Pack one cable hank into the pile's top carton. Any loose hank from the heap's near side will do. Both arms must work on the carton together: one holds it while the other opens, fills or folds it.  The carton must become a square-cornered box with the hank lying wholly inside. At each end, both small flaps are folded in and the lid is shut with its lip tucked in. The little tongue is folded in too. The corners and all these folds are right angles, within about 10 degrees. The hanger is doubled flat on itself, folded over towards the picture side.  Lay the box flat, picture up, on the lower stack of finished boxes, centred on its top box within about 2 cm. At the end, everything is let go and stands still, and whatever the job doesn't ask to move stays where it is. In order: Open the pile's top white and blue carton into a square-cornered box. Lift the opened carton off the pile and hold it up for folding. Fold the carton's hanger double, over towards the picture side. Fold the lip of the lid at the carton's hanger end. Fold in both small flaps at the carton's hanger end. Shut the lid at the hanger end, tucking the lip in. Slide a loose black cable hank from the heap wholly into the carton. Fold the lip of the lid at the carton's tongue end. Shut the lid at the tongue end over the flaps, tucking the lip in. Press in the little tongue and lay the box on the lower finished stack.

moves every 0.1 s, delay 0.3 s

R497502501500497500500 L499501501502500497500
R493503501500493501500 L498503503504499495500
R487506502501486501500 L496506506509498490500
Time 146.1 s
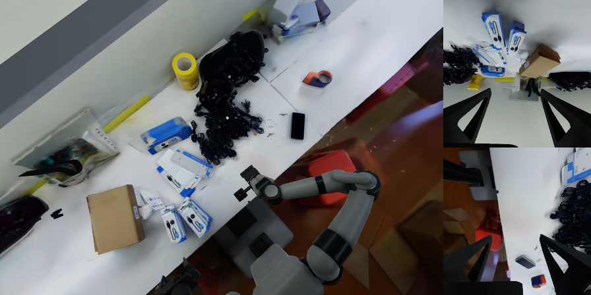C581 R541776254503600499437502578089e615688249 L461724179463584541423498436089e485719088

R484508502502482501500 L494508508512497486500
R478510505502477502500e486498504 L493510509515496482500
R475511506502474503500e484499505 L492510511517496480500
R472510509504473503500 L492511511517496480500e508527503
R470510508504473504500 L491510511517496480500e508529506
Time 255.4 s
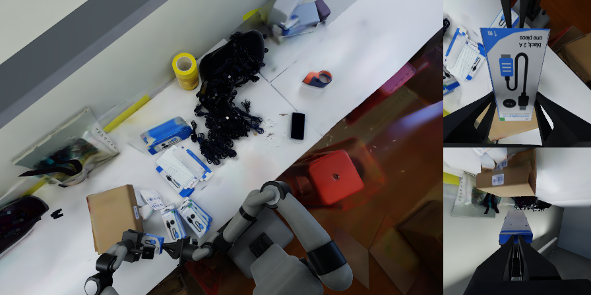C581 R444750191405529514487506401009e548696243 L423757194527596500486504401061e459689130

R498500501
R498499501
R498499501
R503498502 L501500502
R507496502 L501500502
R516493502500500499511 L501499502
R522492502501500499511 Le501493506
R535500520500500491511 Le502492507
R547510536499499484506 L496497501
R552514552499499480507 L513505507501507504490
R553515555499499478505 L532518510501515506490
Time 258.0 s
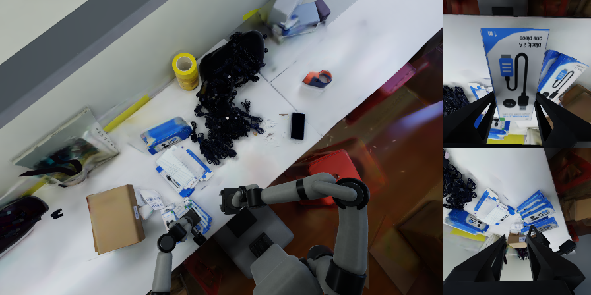C581 R502760235453588499502500400039e592664245 L467786212500600501424500435061e459702132

R504501502 L501510497
R502501501 L500507497
L500506496
L500505497
L500505497
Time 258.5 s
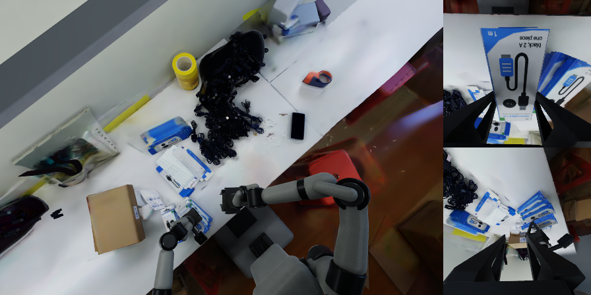C581 R503760236453588499501500400039e592664245 L467790212500600501424501435061e459705133

L500505497
L501504497
L501502498
hold
hold
hold
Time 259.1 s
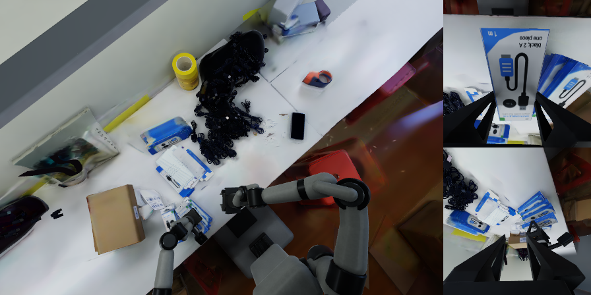C581 R503760236453588499501500400039e592664244 L467792211501600500424501434061e459705134

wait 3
L500502499
L501504499
L501506498
L502506499
L502506499
L503507499
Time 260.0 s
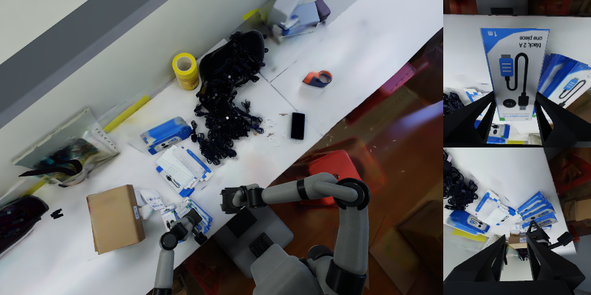C581 R503760236453588499501500400039e592664244 L467792211500600500424500435061e459705134

L503508498
L503506499
L503506499
L502506499
L502507499
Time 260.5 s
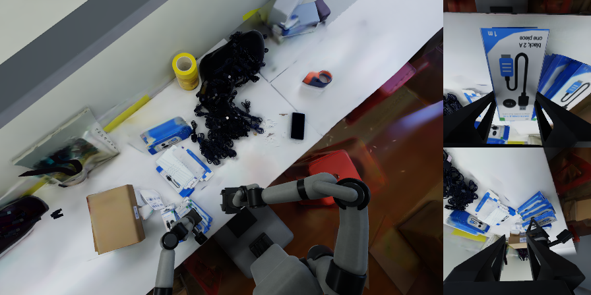C581 R503760236453588499501500400039e592664244 L467795210500600500424500435061e459706134

L503506499
L503506499
L502506499
L502507500
L502506500
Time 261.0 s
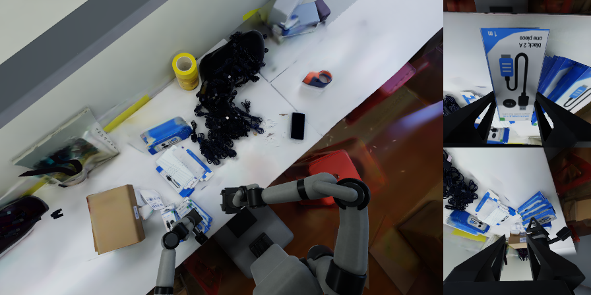C581 R503760236453588499501500400039e592664244 L467797210500600500424500435061e459707134

L502506500
L502506500
L500500500
hold
hold
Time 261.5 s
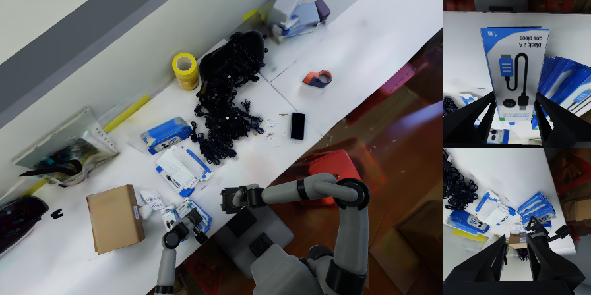C581 R503760236453588499501500400039e592664244 L467798210500600500424500435061e459709134

hold
L501501500500500500508
L502501500
L504501501500500500514
L504500502500500500509
L503490501
L501480500
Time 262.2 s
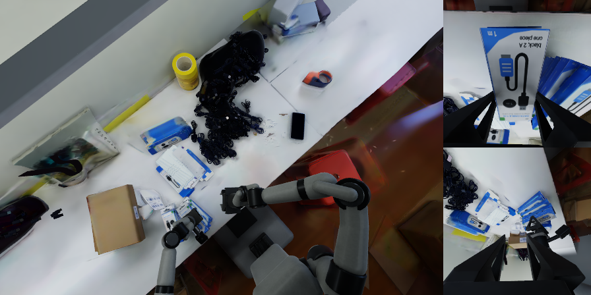C581 R503760236453588499501500400039e592664244 L467799210500600500424500435063e459708134

L500466500
L496457500
L497457501500501502510
L498460501500501501510e500484492
L499470500500501501506e500491492
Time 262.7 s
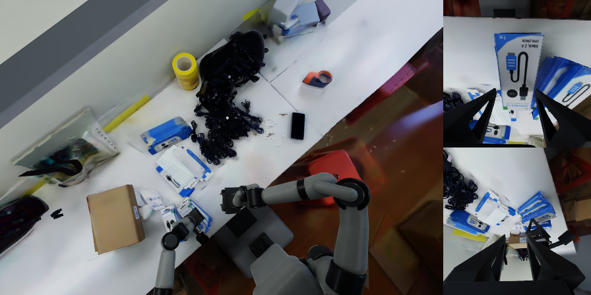C581 R503760236453588499501500400039e592664244 L469790211502600501425502434070e459705133

L500480499
L503490495
L502491497
L501493499
L501496499
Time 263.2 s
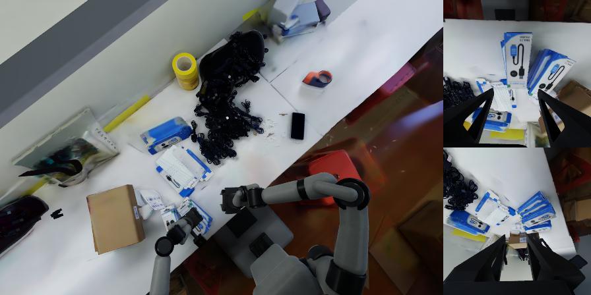C581 R503760236453588499501500400039e592664244 L468775212501600501425501434079e459697131

L502498499
L502498499
L502498499
L502498499
hold
hold
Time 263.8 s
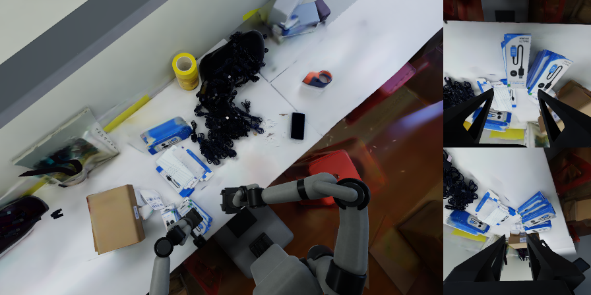C581 R503760236453588499501500400039e592664244 L468774212500600501425501434079e459696130

hold
hold
hold
hold
hold
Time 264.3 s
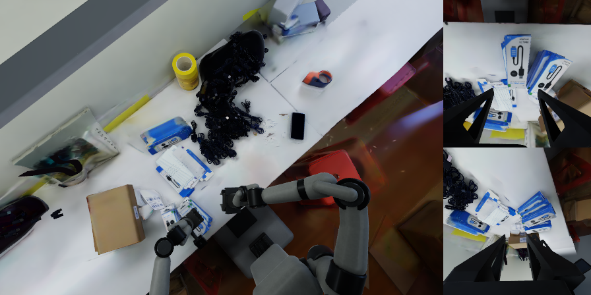C581 R503760236453588499501500400039e592664244 L468773211500600501424501435079e459696130

hold
hold
hold
hold
hold
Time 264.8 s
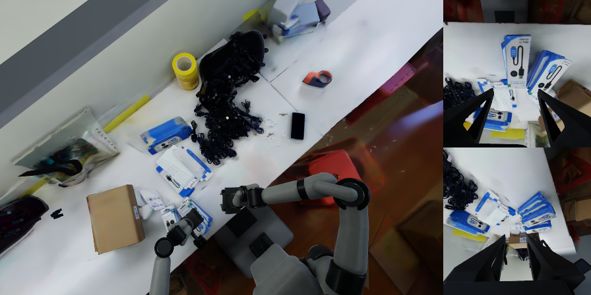C581 R503760236453588499501500400039e592664244 L468773211500600501424501435079e459696130

hold
hold
hold
hold
hold
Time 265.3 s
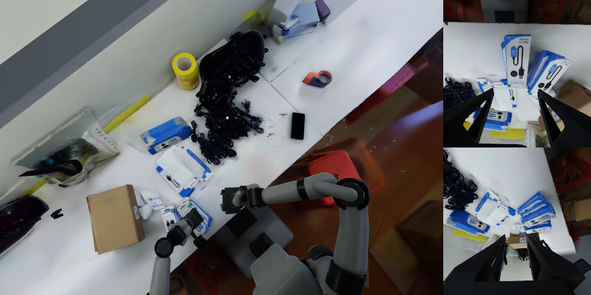C581 R503760236453588499501500400039e592664244 L468773211500600501424501435079e459696130

done
